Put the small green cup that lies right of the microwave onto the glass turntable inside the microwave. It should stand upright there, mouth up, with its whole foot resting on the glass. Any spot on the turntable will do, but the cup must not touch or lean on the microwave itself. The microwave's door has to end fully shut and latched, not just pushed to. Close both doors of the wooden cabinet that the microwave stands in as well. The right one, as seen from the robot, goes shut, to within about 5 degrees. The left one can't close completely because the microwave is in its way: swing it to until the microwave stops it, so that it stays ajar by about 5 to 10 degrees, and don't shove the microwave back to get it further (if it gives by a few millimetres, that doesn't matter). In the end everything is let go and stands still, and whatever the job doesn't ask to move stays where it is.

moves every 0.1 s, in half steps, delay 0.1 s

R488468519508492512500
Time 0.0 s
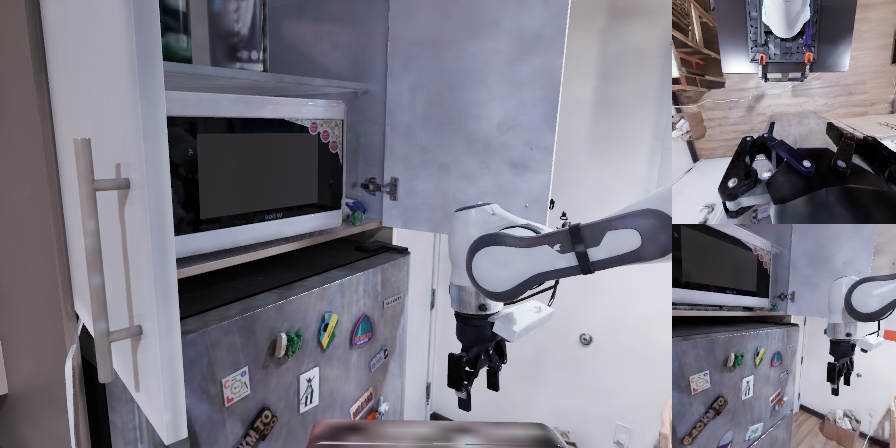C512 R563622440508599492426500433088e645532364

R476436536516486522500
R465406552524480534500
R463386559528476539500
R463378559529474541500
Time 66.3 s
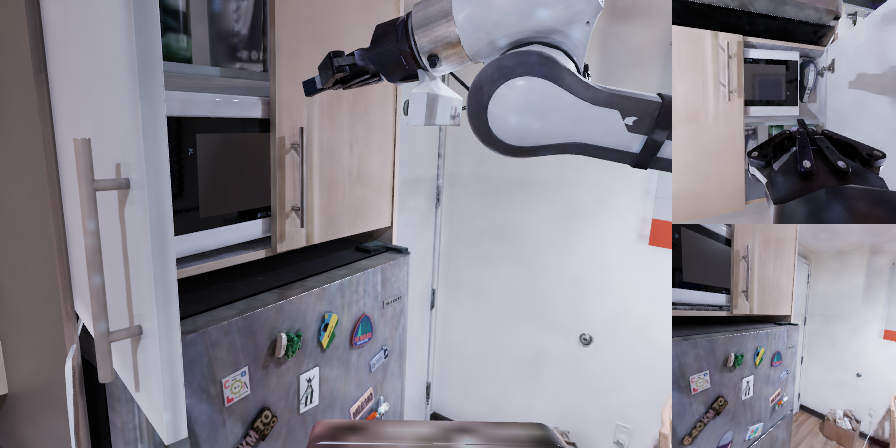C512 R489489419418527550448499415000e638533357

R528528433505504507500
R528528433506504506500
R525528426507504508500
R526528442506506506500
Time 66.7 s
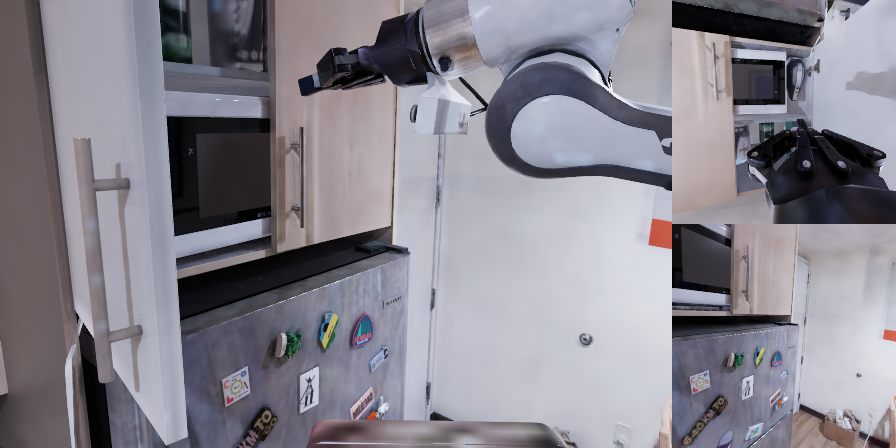C512 R489489406415523548450498413000e641535352

R526528440506506506500
R526526440507508508500
R521526433507508508500
R521526450507508508500
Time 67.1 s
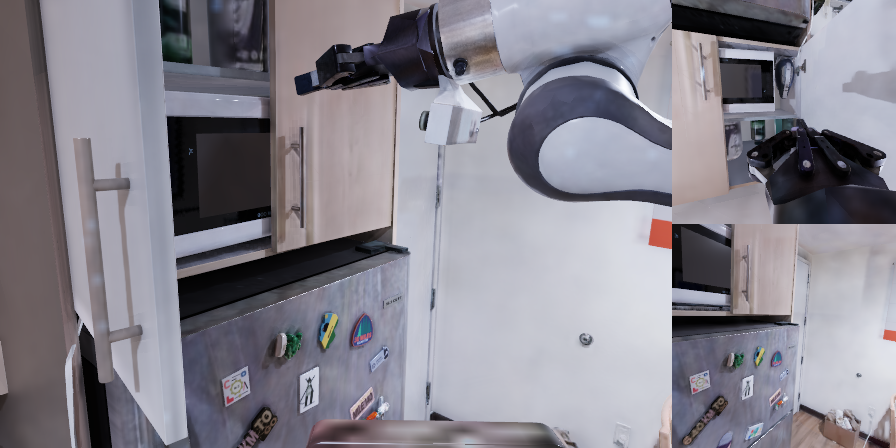C512 R489490392413520546453498412000e644538347

R521526450509510507500
R521526450509510507500
R518526441510508509500
R517526458509510507500
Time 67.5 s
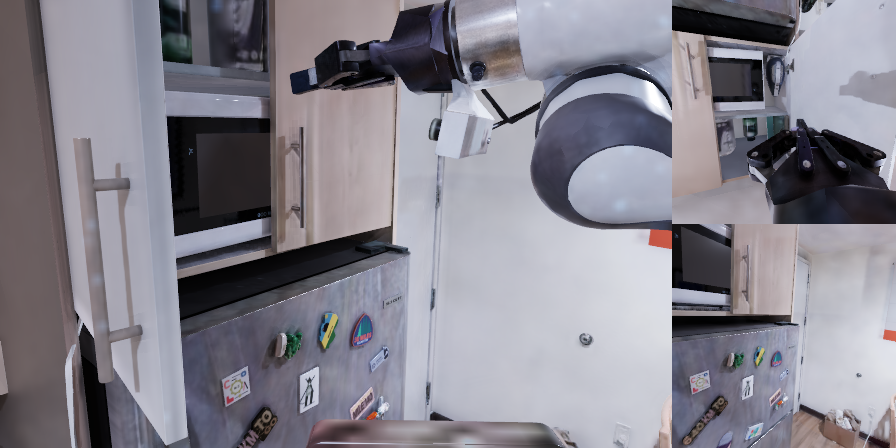C512 R489490379412517544455498411000e645541342

R516526456509510507500
R516526454509510507500
R512526443510510509500
R511524458508510510500
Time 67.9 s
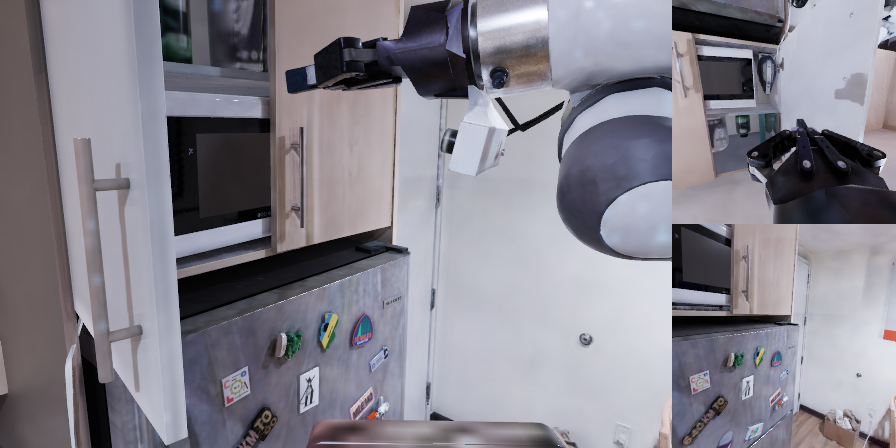C512 R489491367410513542457498410000e647544338

R510524456510510509500
R508522455510510509500
R507522447510510509500
R506520462508510510500
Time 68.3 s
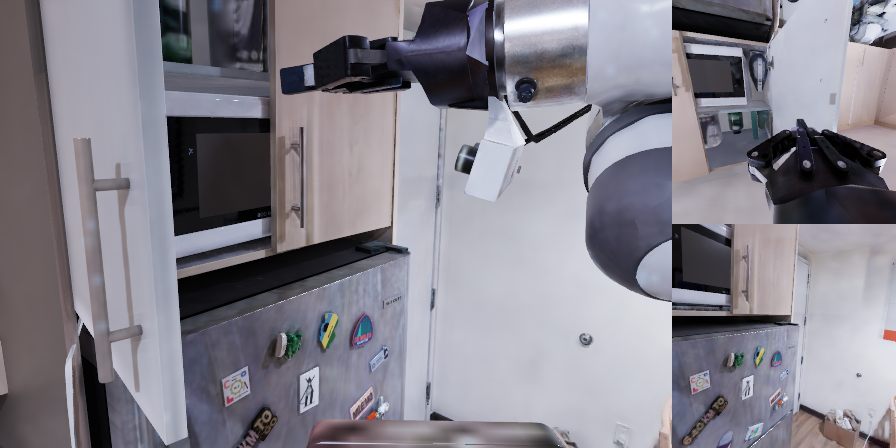C512 R489492354409509541459499409000e647547334

R500516458508512510500
R491514455508512510500
R485514452508512510500
R469514454509514507500
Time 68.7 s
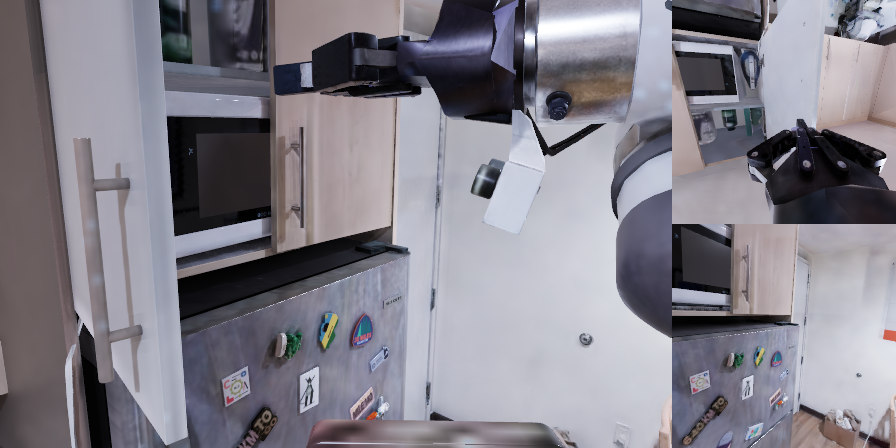C512 R489493342408505539461499408000e647551329

R453512457506516506500
R449512469506518504500
R435510478505522502500
R425510484504524501500
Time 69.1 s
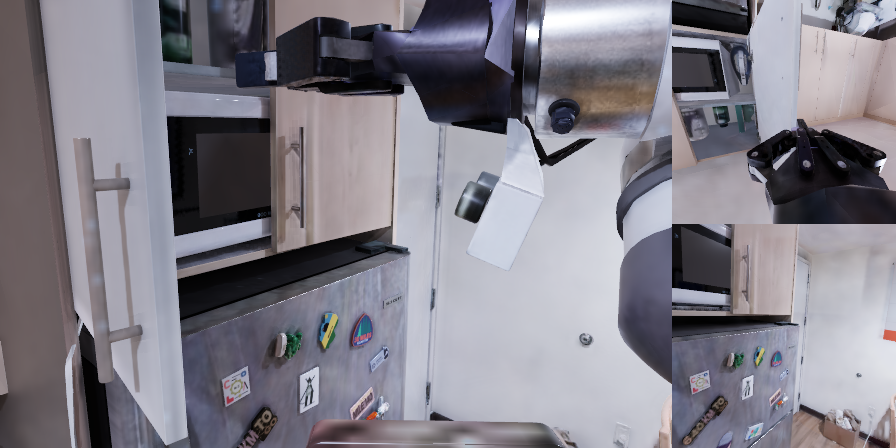C512 R483492331408501539460499408000e640553325

R420510488504524501500
R409510489504524499500
R404512491504522499500
R415514498503520497500
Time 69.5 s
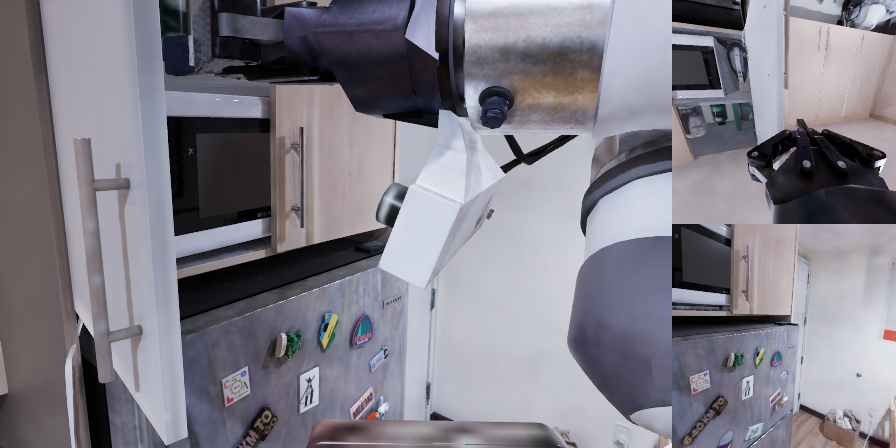C512 R474491324410499545455499410000e629555321

R413516518501518497500
R410516533501516496500
R406518558501514496500
R404522578500512494500
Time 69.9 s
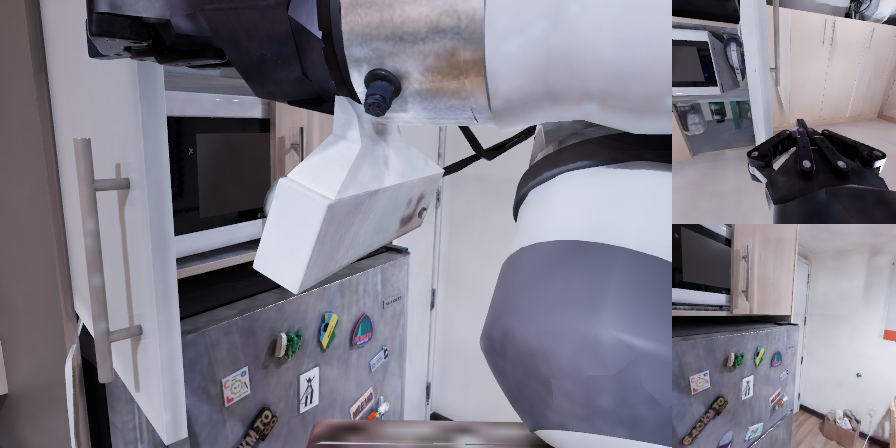C512 R465489323413498549451499413000e616556321

R413524585500510494500
R423528582499508492500
R447530567500504494500
R465532557502502493500
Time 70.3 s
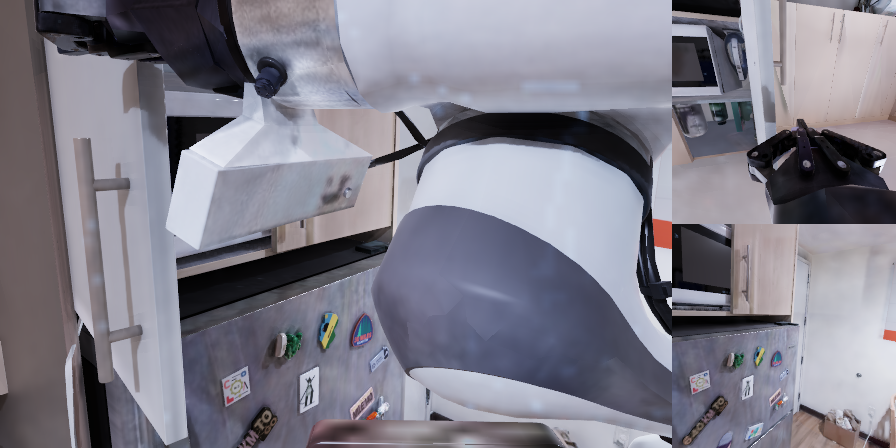C512 R456487332414498552449498414000e608554324

R479536550504502492500
R487544547504504492500
R494548551505504490500
R499550553505506490500
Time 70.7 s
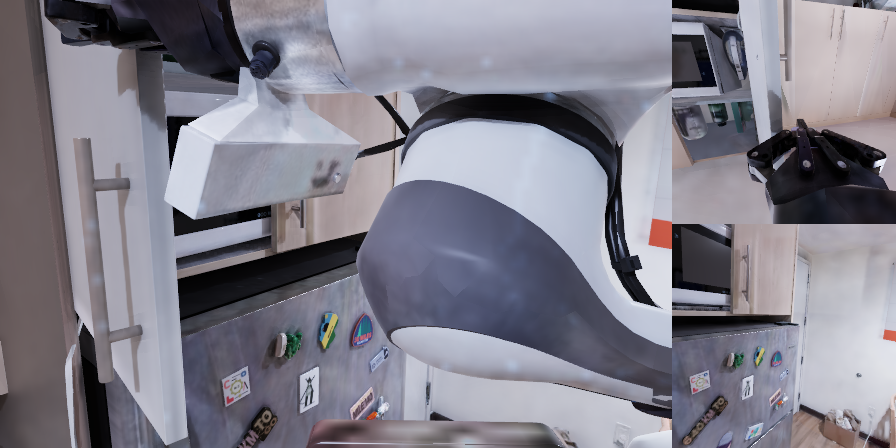C512 R455485335414498551450496414000e607553326

R512550559504506488500
R520548565504506486500
R536548579503506484500
R546548590502508482500
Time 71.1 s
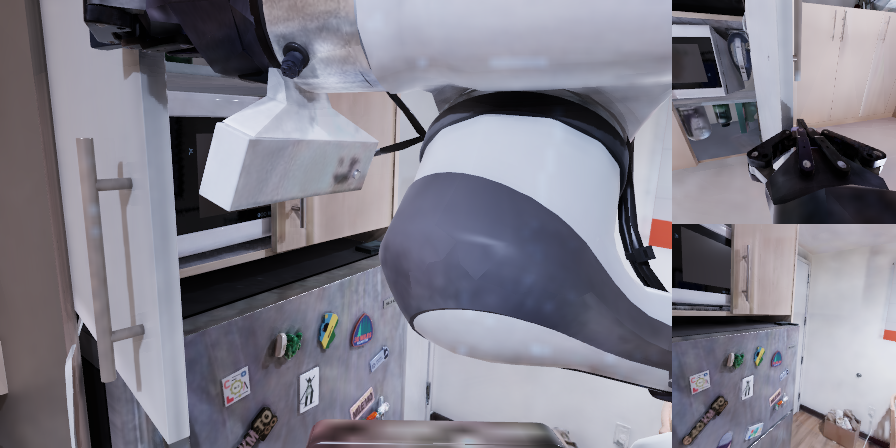C512 R459485339414499551449495414000e612552326

R555548602502508480500
R556550607502508480500
R550550601500508481500
R552550600500508483500
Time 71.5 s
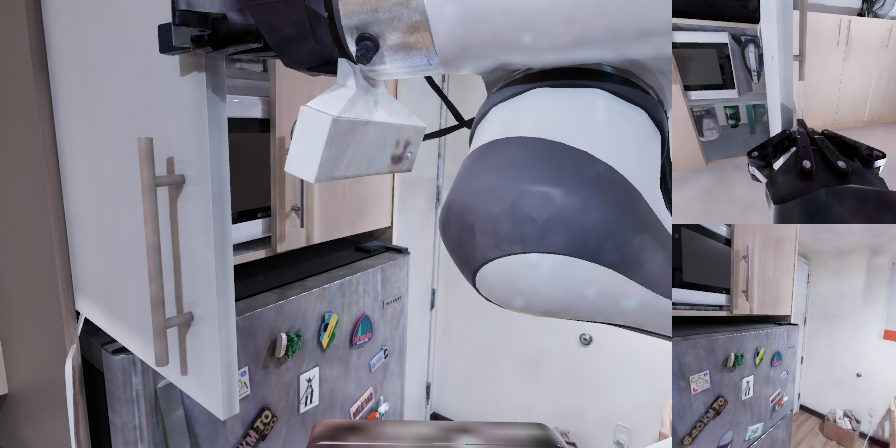C512 R468485349415504552448496415000e620549327

R554550600500508483500
R555548597500508483500
R555546602500506483500
R553544604500506483500
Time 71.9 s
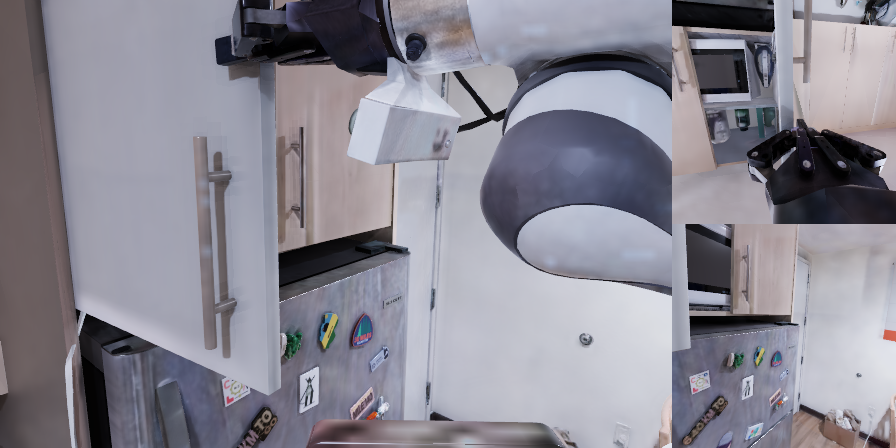C512 R476486360416509554446496416000e628547330

R554544606500506481500
R551542609498508482500
R550542612498508482500
R548542614498508482500
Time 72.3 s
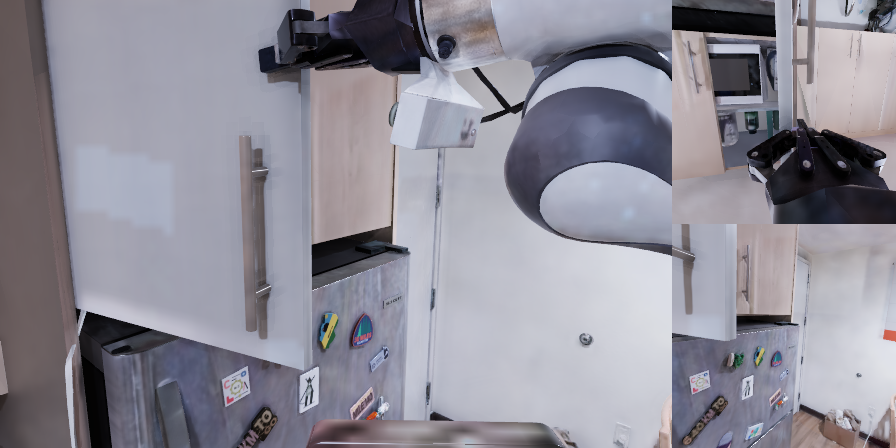C512 R483486372417514554445497417000e634544333

R540542592499506484500
R539540592497506484500
R537540593497506484500
R540538603496506482500
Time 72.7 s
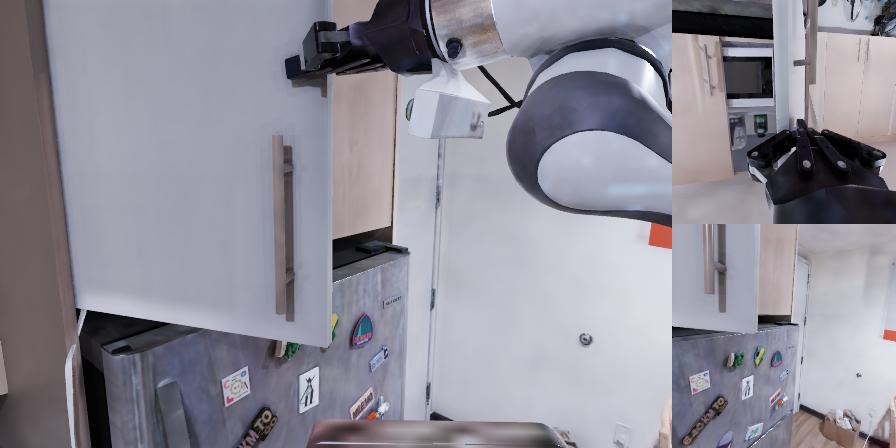C512 R488486385419518556443497418000e637542337

R535538587497506484500
R530538593497504484500
R527536595497504484500
R527536603497504484500
